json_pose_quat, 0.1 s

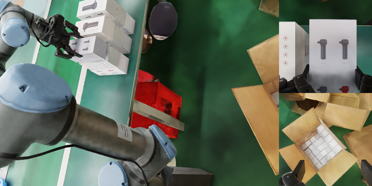R 368 -309 1148, 46 0 -89, 2 -100 1, 88. L 391 607 955, 6 -23 -97, -97 -24 0, 68. Camera 205 -175 1584, 10 57 -81, 34 -79 -51
{"right": {"position": [0.368, -0.309, 1.148], "rotation": [0.003, 0.972, 0.012, 0.237], "gripper": 0.088}, "left": {"position": [0.391, 0.607, 0.955], "rotation": [0.074, 0.783, -0.611, 0.096], "gripper": 0.068}}

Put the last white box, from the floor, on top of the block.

{"left": {"position": [0.391, 0.606, 0.941], "rotation": [0.075, 0.783, -0.610, 0.097]}}
